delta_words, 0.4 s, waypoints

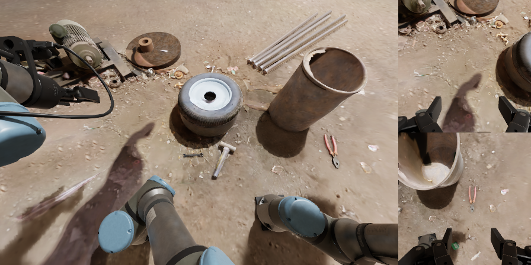R 695 231 295, -1 100 0, 99 0 -15, 62. L -359 356 282, -4 88 48, 100 -1 10, 88. Camera 772, -1 90 44, 100 1 0

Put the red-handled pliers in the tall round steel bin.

R right 46 down 144 away 38 tipaway 0 close 1
